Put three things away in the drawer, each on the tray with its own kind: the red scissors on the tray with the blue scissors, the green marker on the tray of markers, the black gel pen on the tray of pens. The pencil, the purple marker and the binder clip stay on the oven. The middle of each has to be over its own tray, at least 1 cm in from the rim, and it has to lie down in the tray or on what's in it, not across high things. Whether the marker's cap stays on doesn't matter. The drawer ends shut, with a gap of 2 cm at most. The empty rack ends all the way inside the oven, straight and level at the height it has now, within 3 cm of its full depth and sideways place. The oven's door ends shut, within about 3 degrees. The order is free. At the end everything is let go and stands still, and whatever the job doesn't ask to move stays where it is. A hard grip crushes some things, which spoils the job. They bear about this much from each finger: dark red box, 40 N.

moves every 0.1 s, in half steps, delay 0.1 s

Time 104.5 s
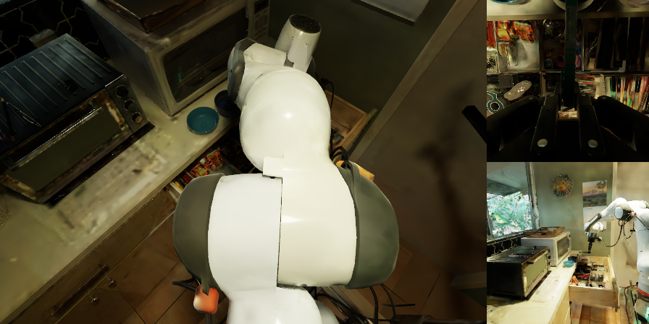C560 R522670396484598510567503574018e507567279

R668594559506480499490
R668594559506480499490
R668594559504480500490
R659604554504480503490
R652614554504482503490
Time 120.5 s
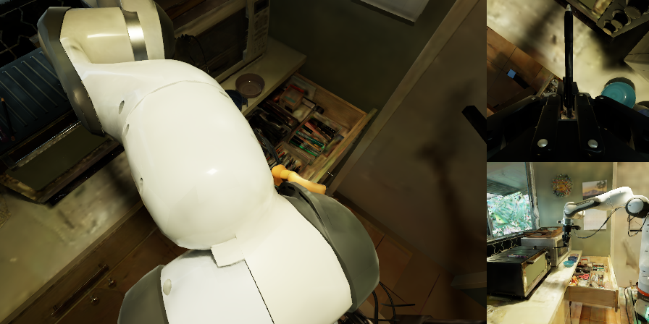C560 R440635370480598499507502600014e499560260

R636600524504458503490
R633596528504458503490
R632596533505458502490
R631596540505460502490
R630600546504460500490
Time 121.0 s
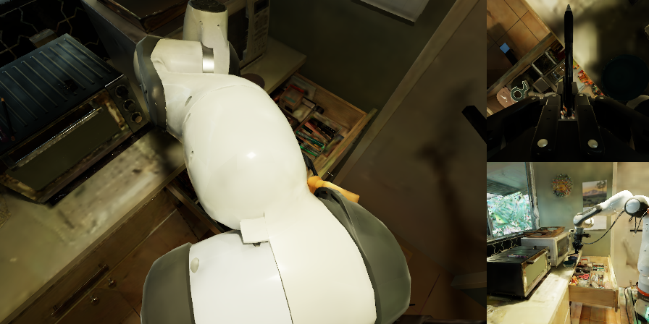C560 R469656373480598495484502599014e503560263

R630604550503458501490
R632606554503458501490
R631606556503458501490
R633608560503458501490
R634608562503458501490
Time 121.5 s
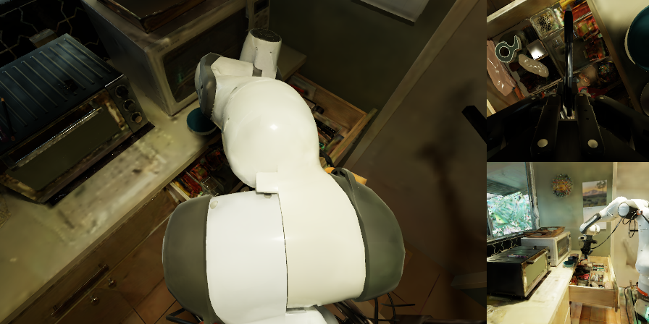C560 R497676376481598490461501592014e506564273

R634608566502458499490
R627616570502462499490
R620626574502464499490
R601646573502472499490
R587662569502478499490
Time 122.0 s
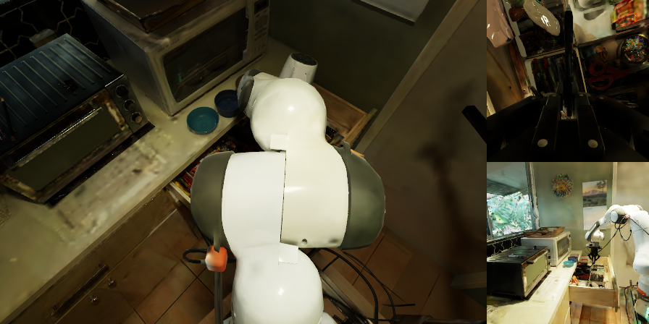C560 R523698380483598487444501583014e509573288

R567666564502484499490
R551664561503488501490
R529640557501490502490e542602586
R513618554501492502490e544590569
R503584551502494504490
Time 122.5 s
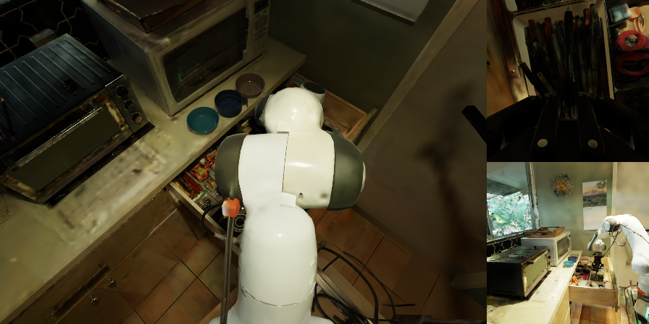C560 R534726383484598486441502581014e514586303

R500560546503492501490
R498534542502492499490
R496518539502492499490
R495510537502492499490
R496506534502492499490
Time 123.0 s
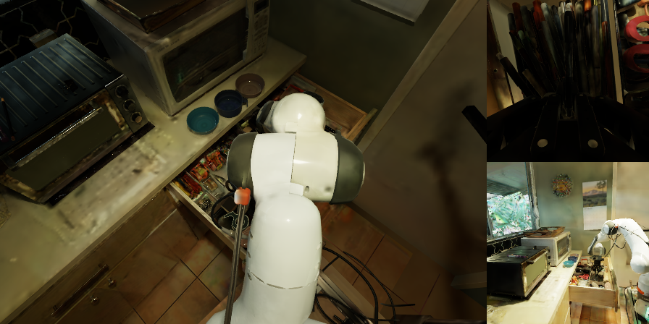C560 R535733385483598487442501581014e517593307

R497506531502492499490
R496508530502492499490
R496508527502494499490
R500506521
R501502515
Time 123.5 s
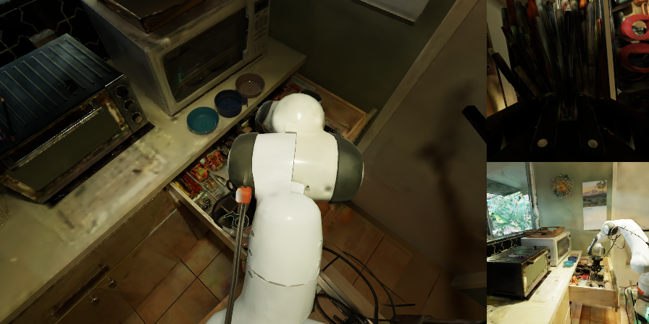C560 R534734388484598487439500579014e517594308

R501500506
hold
R498500496
R499500494
R499500494
R499500494
R499500494
R499500494
R497500495
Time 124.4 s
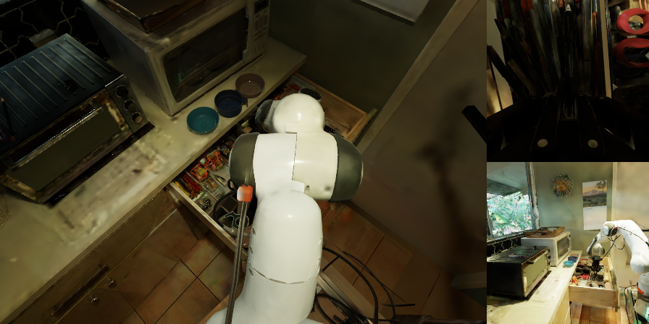C560 R535734390484598488439500579014e518595309

R498500496
R498500496
R498500496498500501514
R498500496498500501510
R499500498500500500510
hold
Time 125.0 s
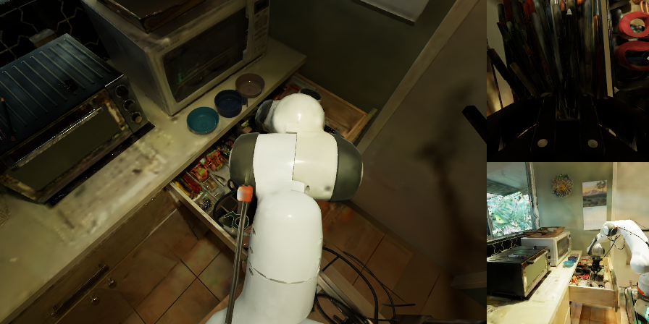C560 R534735388483598486439501579025e518595309

R503494505
R503494505
R503494505
R503494505
R503494505
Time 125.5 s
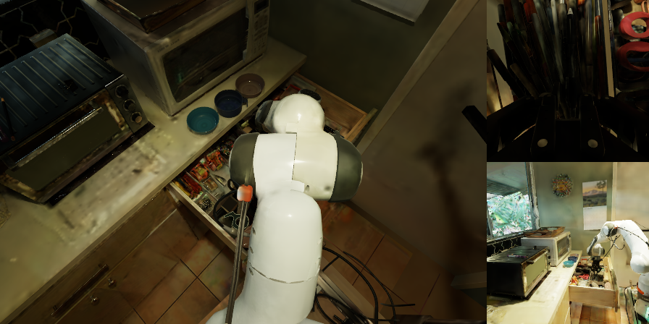C560 R534735388483598486439501579024e518595309

R502494504
R501496502
R504472498
R503448494
R512404480499508498500
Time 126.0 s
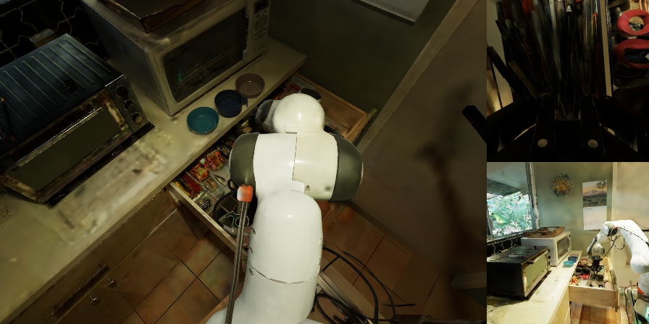C560 R535733390484598488439500579024e518593307

R517370461497518499500
R529356427496548497500e502388403
R536356403495574496500e500378382
R538372381495592496500
R539386372495600496500
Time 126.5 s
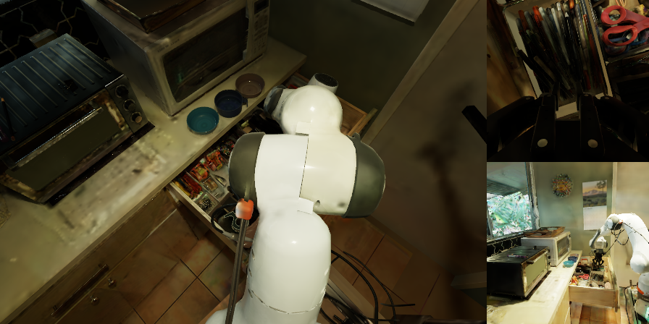C560 R543710385484599494465500594024e518580295

R540402369498604496500
R542412372500608500500
R555438363503606510500
R567460355504604520500
R580496350508598532500
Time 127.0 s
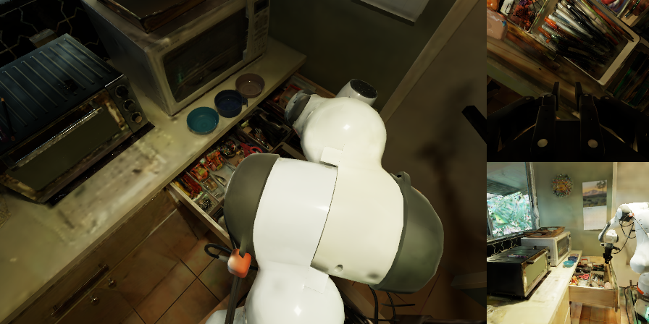C560 R556695363482598503528502596024e519566276

R592522350509590538500
R570564394510568531500
R544598438508546523500
R506614490507524512500
R487626523503510505500
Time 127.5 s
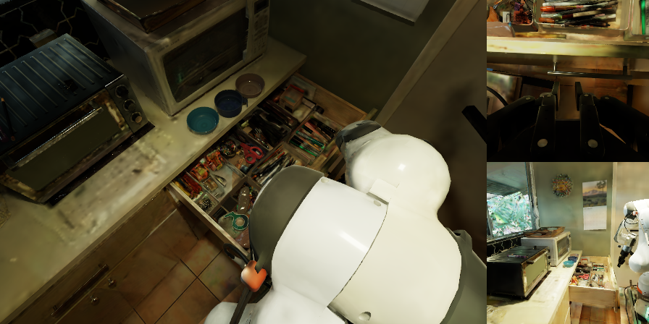C560 R569703342468593519565507575024e524564270

R475598541
R469564551
R477530554
R480508552
R482502546
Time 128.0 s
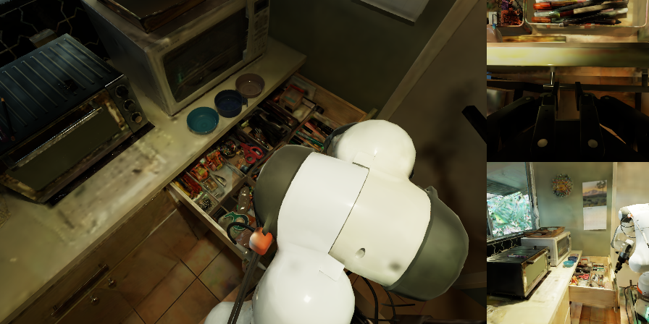C560 R563716348467593518565508576024e525569280

R482502542
R472504545502506499500
R462504552500506500500
R444504569
R427504583
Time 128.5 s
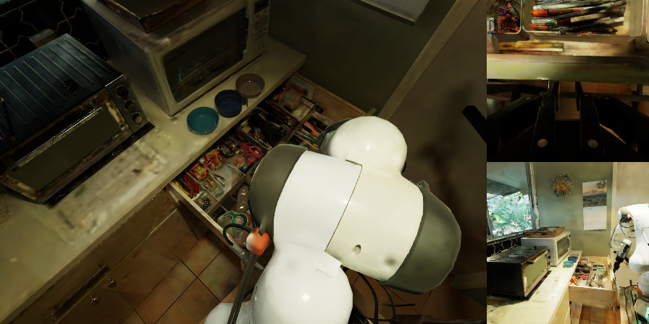C560 R560715351469593518565507576024e524569281

R409504600
R396504611
R384504622
R376504629504504503500
R372504633504504503500
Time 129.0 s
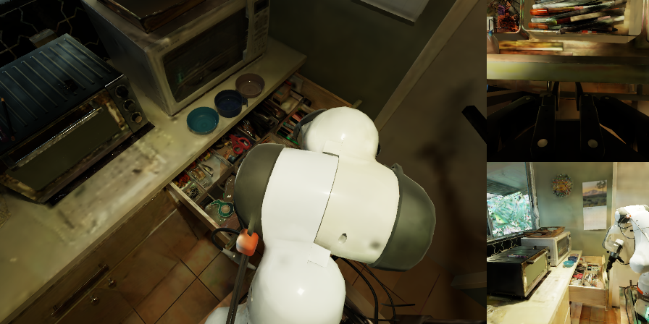C560 R545715365469594518565507576024e519571285

R369504635502504504500
R367504636503504505500
R370504637502504504500
R371506636502504504500
R373508635
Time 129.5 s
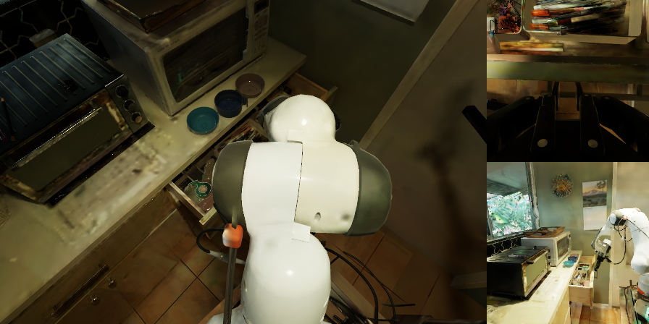C560 R522715385469593519565507576024e512576292

R379508629
R387510623
R399512612
R411512601
R428514585
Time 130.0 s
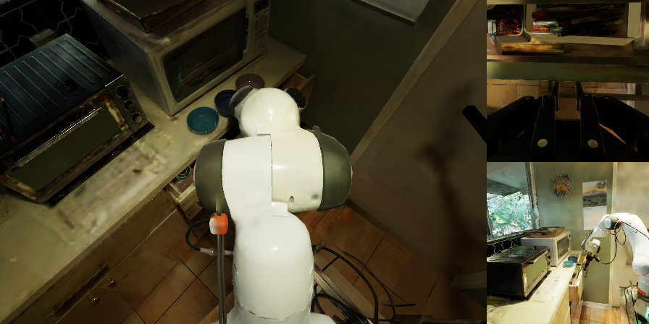C560 R502714404468593520565507576024e506582299

R442514573
R463516550
R480516531
R491516516
R496516509
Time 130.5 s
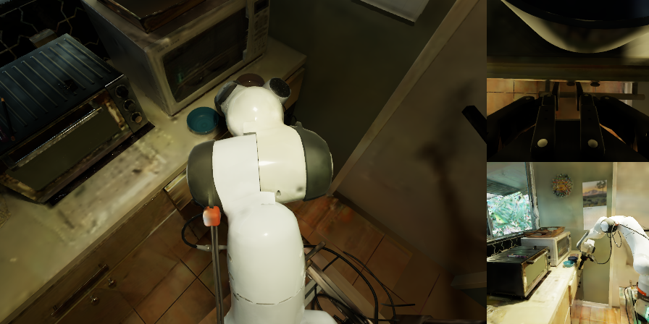C560 R495714412468592521566505575024e502587303

R497516506
R497514504
R499510503
R499504503
hold
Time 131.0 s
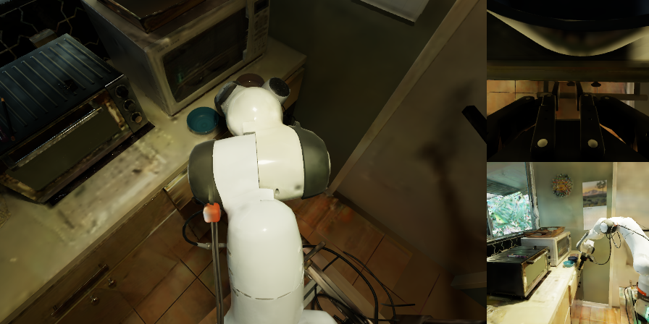C560 R495716413468593519566507575024e502588305

hold
R497496499
R497496499
R497496499
R497498499
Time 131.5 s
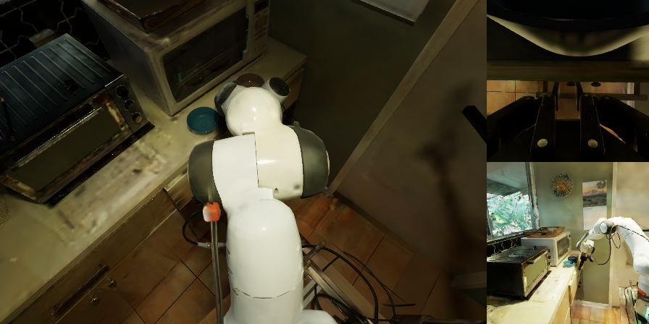C560 R495716413468593519566507575024e502589305

R497498499
R497498499
R497498499
R513494482500500500540
R527490462500502500540
R554468432497502490540
R577446403493502483540
R583424393491500475540
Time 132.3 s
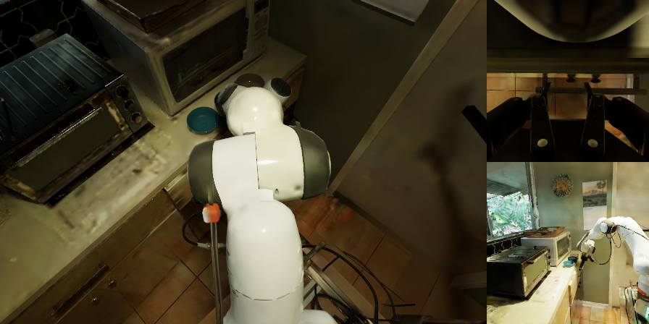C560 R500715409472594518567506574054e502585302

R575408391486502471534
R551418402488502477525
R534436416489502483516
R519464435493502490507
R512486450494502494500
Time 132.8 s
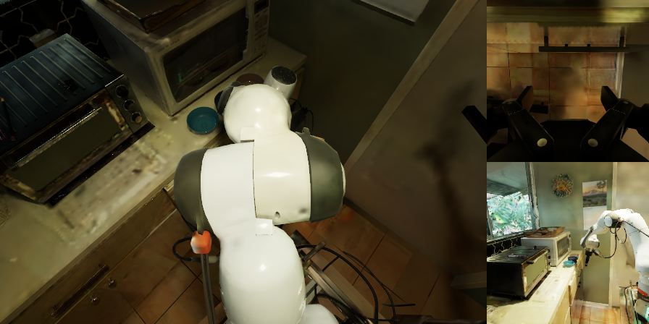C560 R511701398486598513567500574087e501576292

R509498461
R506502469
R507500476
R506498478
R506496481
